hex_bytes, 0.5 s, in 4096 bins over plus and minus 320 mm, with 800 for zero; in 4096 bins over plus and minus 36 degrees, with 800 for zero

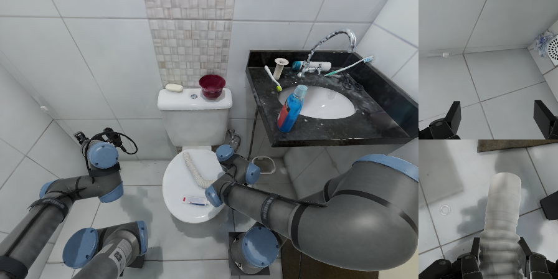R 176 877 362, 34 93 -12, -33 -1 -94, 41. L -513 603 434, -67 54 51, 41 84 -35, 79. Camera 1300, 2 78 62, 100 -2 0

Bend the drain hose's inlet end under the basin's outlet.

8307CB67177F85757AFB18C28164E2AC0BBA90A1E6
